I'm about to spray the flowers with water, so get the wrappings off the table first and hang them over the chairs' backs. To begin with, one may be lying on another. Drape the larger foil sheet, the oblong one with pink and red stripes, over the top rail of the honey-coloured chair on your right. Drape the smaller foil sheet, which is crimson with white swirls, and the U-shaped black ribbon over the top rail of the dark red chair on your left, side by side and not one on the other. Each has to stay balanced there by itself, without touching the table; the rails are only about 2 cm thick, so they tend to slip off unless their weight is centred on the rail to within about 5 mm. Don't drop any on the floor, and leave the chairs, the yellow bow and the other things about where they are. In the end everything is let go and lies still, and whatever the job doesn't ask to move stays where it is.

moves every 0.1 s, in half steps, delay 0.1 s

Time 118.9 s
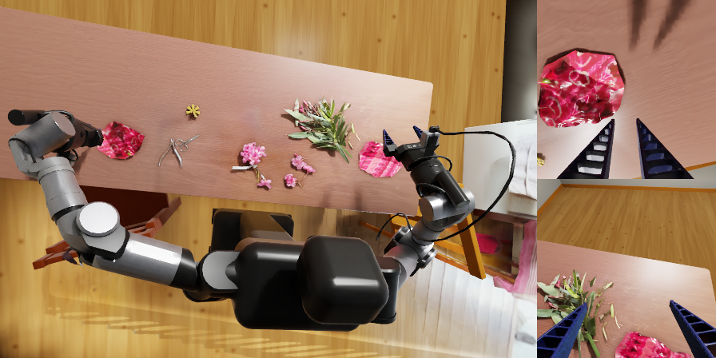C600 R643732274489560579599500514104e658732176 L403774273502599513411496545029e434682209

L502526496
L502520498
L500518498
L500518498
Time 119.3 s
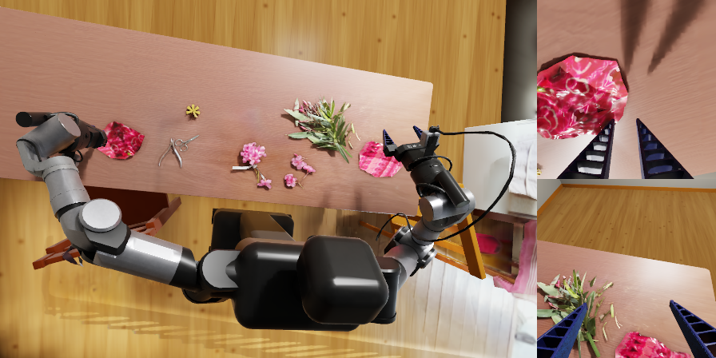C600 R643732274489560579599500514104e658732176 L404779272503599513411496545029e434684210

L498516498
L498514500
L498514498
L500514498
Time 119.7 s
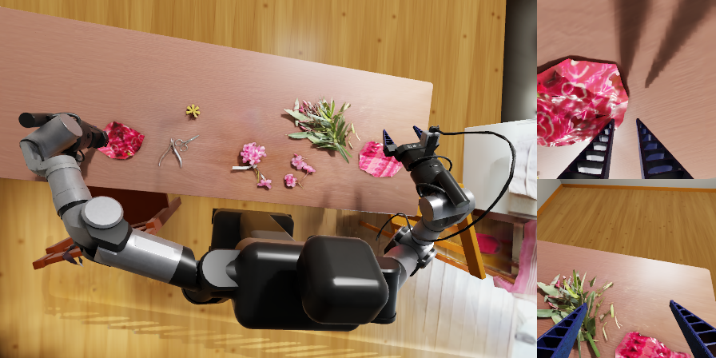C600 R643732274489560579599500514104e658732176 L404781272503599513411496545029e435686211

L500510498
L500506500
hold
hold
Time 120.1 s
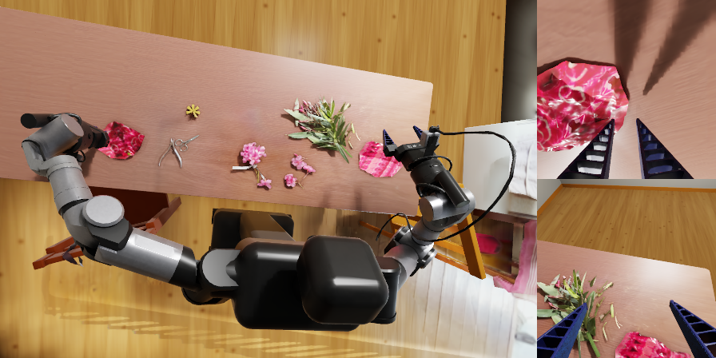C600 R643732274489560579599500514104e658732176 L404783272503599513411496545029e435686211

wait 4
L500506500
L500510498
L500512500
L500510500
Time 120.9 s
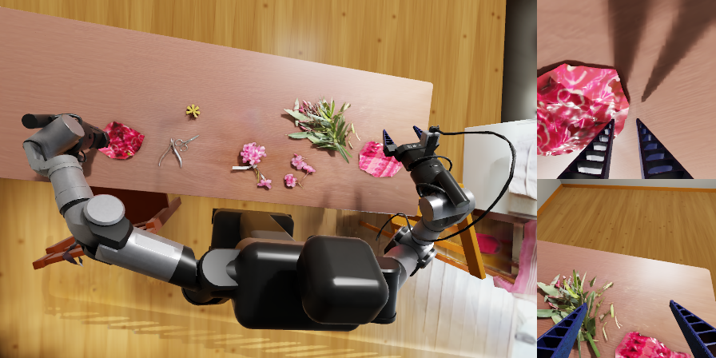C600 R643732274489560579599500514104e658732176 L403784272503599513411497545029e435687212

L500512500
L500510500
L500512500
L500512500
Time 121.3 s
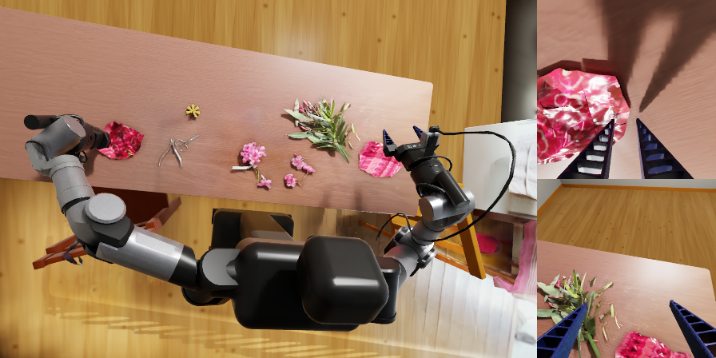C600 R643732274489560579599500514104e658732176 L403786272503599513411497545029e435689212

L500500500
L500500500
L500500500
hold
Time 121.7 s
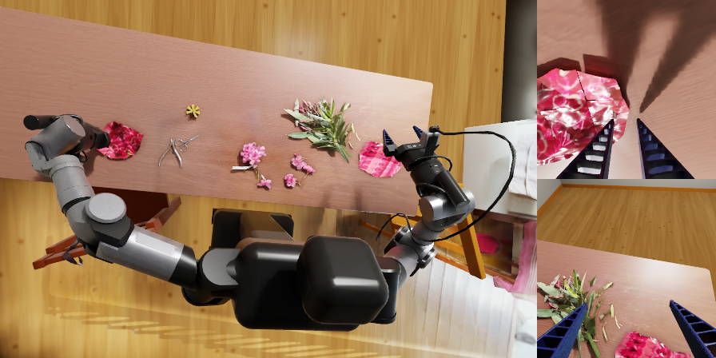C600 R643732274489560579599500514104e658732176 L403787272503599513411496545030e435689212

L500500500500500500470
L502500500500500500470
L500500500500500500483
L502500498500500500492
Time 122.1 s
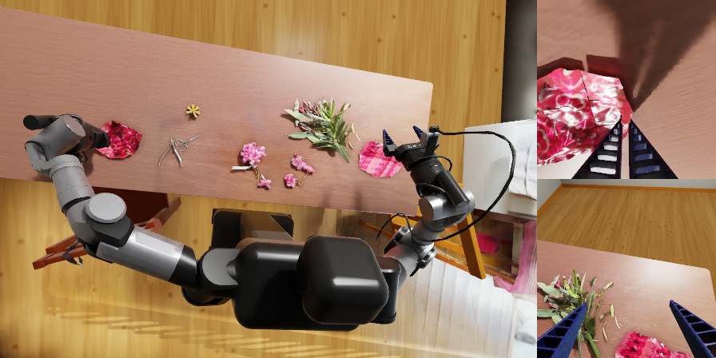C600 R643732274489560579599500514104e658732176 L403786272502599513411496545010e435689212

L502500498500500500492
L500500498500500500492
hold
hold
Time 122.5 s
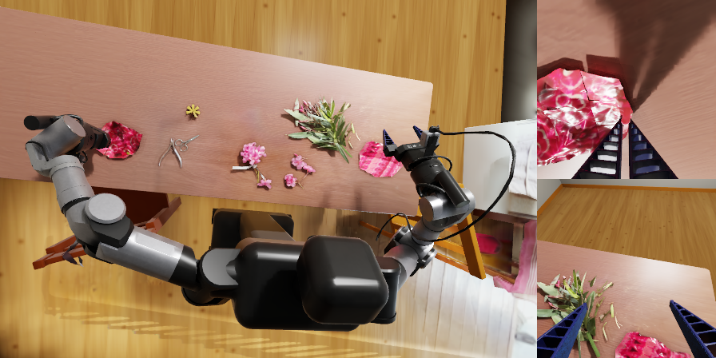C600 R643732274489560579599500514104e658732176 L403786272503599513411496545010e435688211

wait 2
L510458495
L519416491
L534398492
L547406487
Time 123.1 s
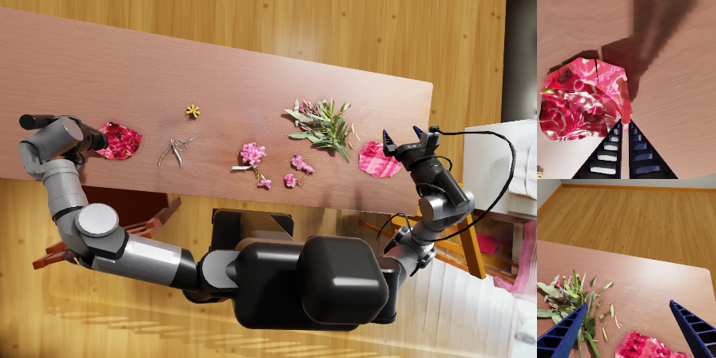C600 R643732274489560579599500514104e658732176 L405776270502599513411496544010e433680206

L559412480
L569414477
L565412478
L555408482
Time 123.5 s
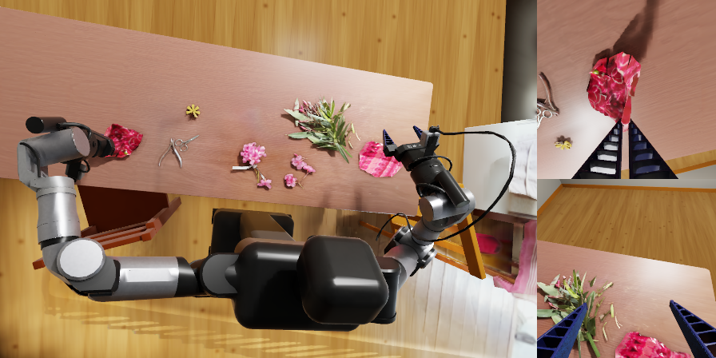C600 R643732274489560579599500514104e658732176 L417756264502599512411496545010e431668193

L539402489
L532396492
L516436499
L506478506
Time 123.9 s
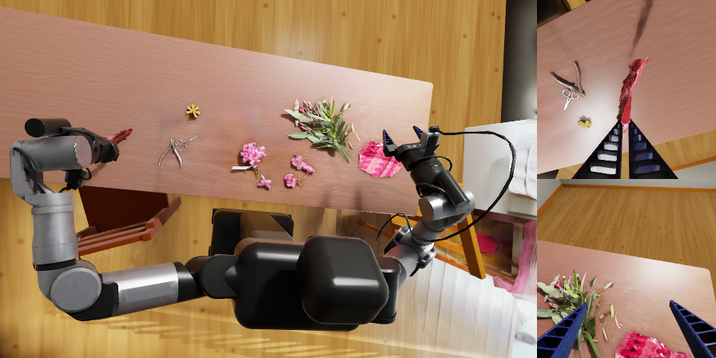C600 R643732274489560579599500514104e658732176 L423740261502599513411497545009e431664186

hold
hold
hold
hold
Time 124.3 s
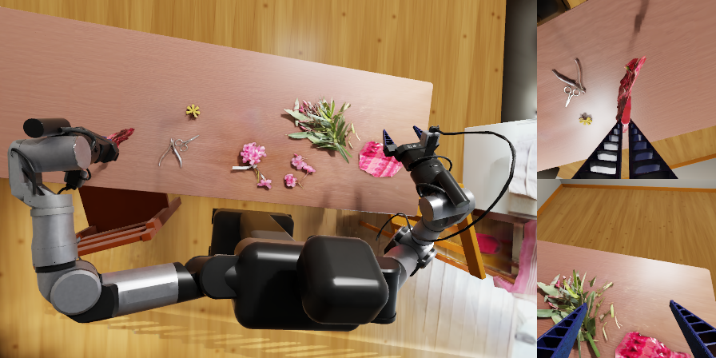C600 R643732274489560579599500514104e658732176 L423739261502599513411496545009e431664186

hold
hold
hold
hold
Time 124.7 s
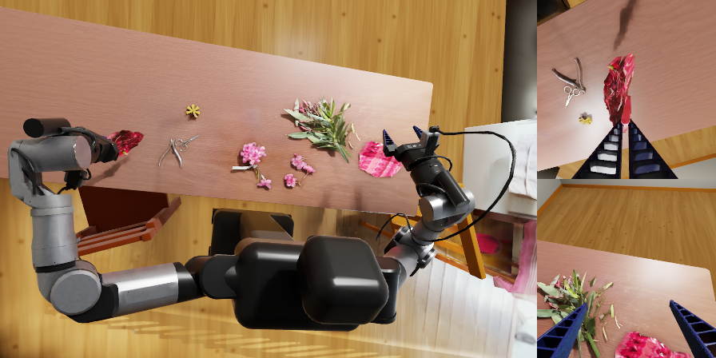C600 R643732274489560579599500514104e658732176 L423738262502599513411496545009e431664186

hold
hold
hold
hold
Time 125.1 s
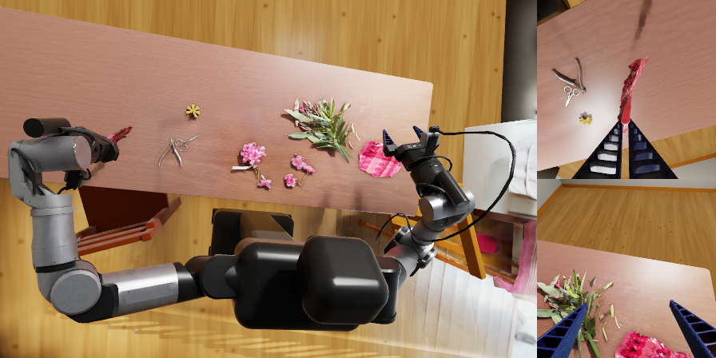C600 R643732274489560579599500514104e658732176 L423738262502599513411496545009e431664186

hold
hold
hold
hold
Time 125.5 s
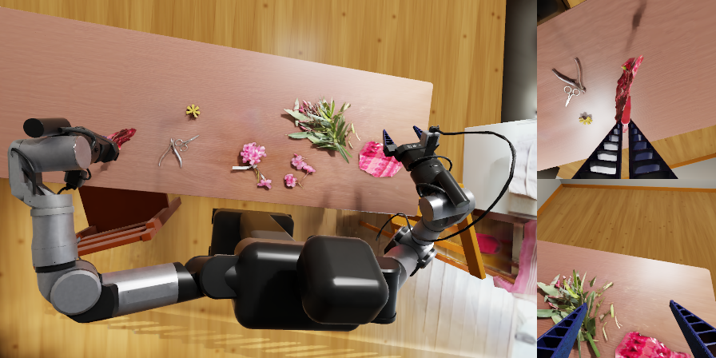C600 R643732274489560579599500514104e658732176 L423738262502599513411496545009e431664186

hold
hold
hold
hold
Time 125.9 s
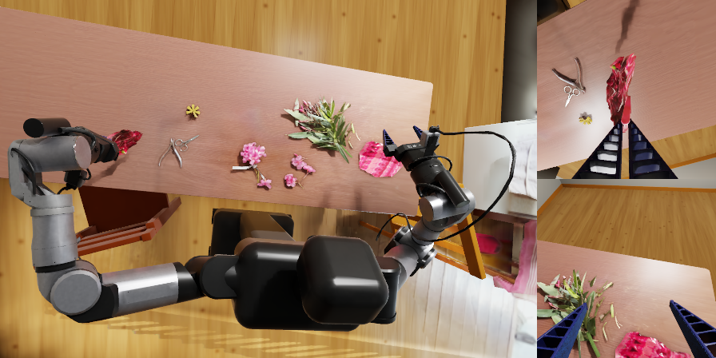C600 R643732274489560579599500514104e658732176 L423738262502599513411496545009e431664186

hold
hold
hold
hold
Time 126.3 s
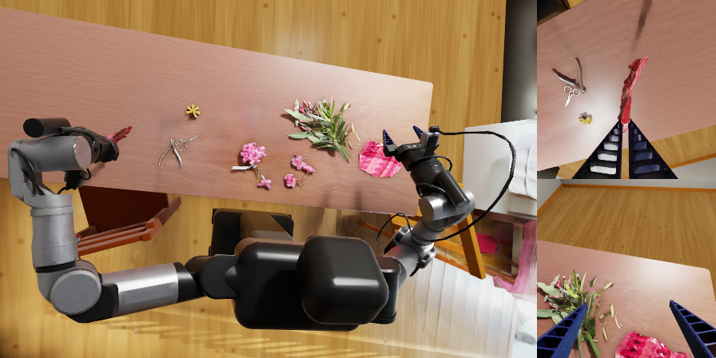C600 R643732274489560579599500514104e658732176 L423738262502599513411496545009e431664186

hold
hold
hold
hold
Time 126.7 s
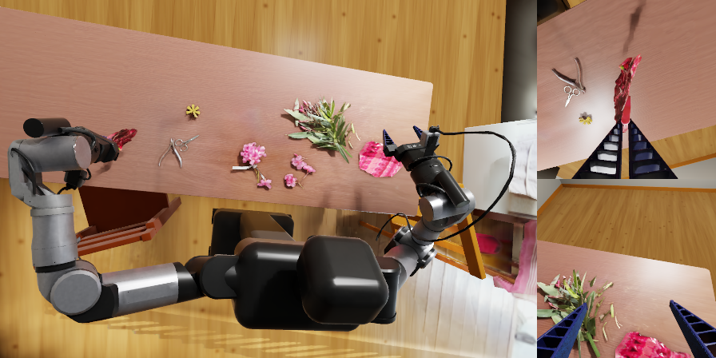C600 R643732274489560579599500514104e658732176 L423738262502599513411496545009e431664186

hold
hold
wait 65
L498500496e500500498
L495504486498502500492e500498494
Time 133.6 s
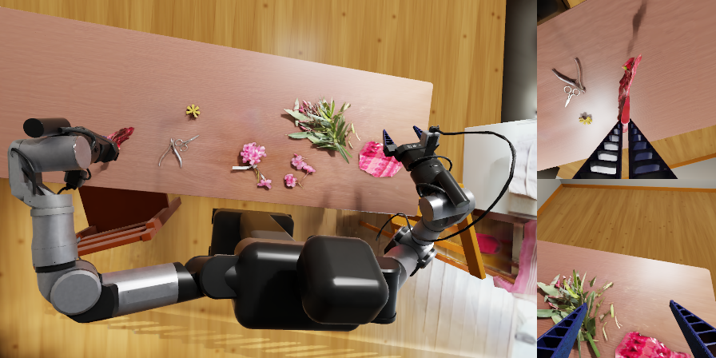C600 R643732274489560579599500514104e658732176 L423738262502599513411496545009e431664186

L488512471494506500492e501496490
L483518457492512501492e501494484
L478518443490514501492e502492478
L473522430488516501492e502488474
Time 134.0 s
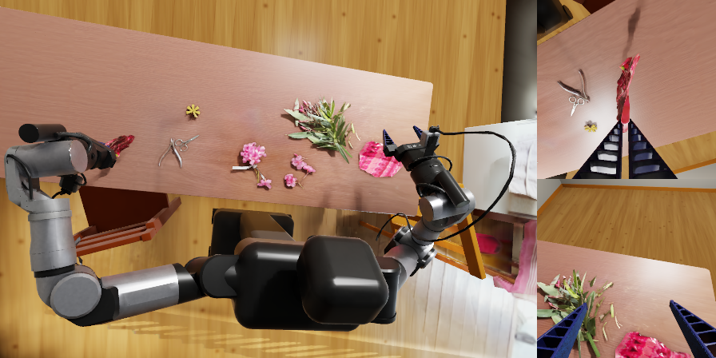C600 R643732274489560579599500514104e658732176 L421740255503600510414498551009e431663183

L472522420486518501492e504486470
L472522410484518501492e508482467
L473518402484522499492e510478465
L473514394484524499492e514474463
